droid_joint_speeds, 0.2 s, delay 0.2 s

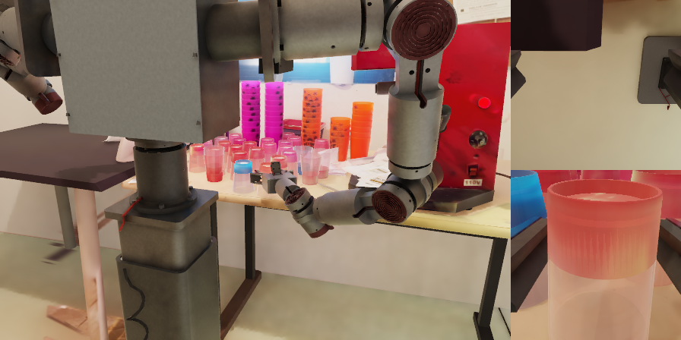R joints 109 -86 -136 -59 79 -27 -54, 448 -53 68, 86 49 -13, 50 -87 1, 60. L joints 36 47 -64 -114 -80 130 -69, 308 471 184, -3 1 -100, 0 -100 -1, 82. Camera -682 -428 456, 89 33 -30, 34 -94 -1

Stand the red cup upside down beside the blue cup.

[0.00, -0.01, 0.01, -0.01, 0.01, -0.01, 0.00, 0.10, 0.00, 0.00, 0.00, 0.00, 0.00, 0.00, 0.00, 0.01]
